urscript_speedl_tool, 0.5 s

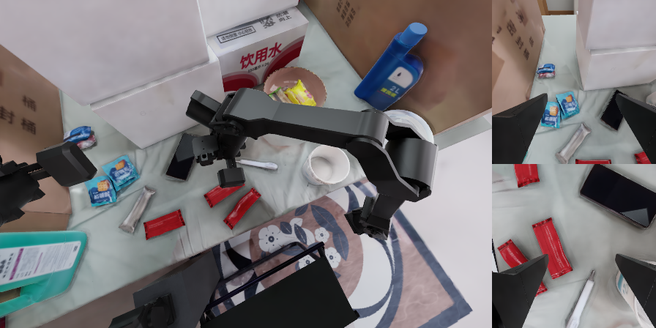R -73 498 174, -32 94 -11, -22 4 97, 86. L -354 306 113, -27 64 72, 94 0 35, 86. Camera 594, 0 95 32, 100 0 0

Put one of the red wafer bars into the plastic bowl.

speedl(in_tool([-0.005, -0.108, 0.053, 0.23, 0.09, -0.61]), a=5) # right
rq_move(0) # right
speedl(in_tool([0.000, 0.000, 0.000, 0.00, 0.00, 0.00]), a=5) # left
rq_move(0) # left
